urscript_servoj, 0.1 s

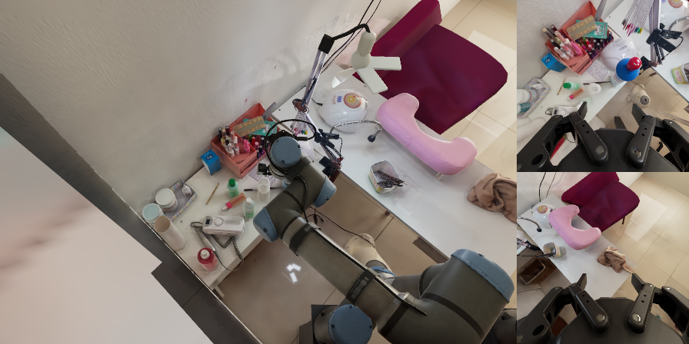R joints -73 -55 -113 -76 82 15, 379 -365 417, 47 0 -89, -1 -100 0, 87. L joints -44 -81 -111 -66 78 45, 458 504 280, 29 0 -96, -2 -100 0, 87. Camera -54 558 1281, 46 2 -89, 2 -100 -1
servoj([-1.2718, -0.9570, -1.9638, -1.3266, 1.4316, 0.2628]) # right
rq_move(1) # right
servoj([-0.7752, -1.4084, -1.9406, -1.1585, 1.3647, 0.7799]) # left
rq_move(1) # left

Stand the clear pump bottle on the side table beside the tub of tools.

servoj([-0.7771, -1.6068, -1.9398, -1.0251, 1.4245, 0.8038]) # left
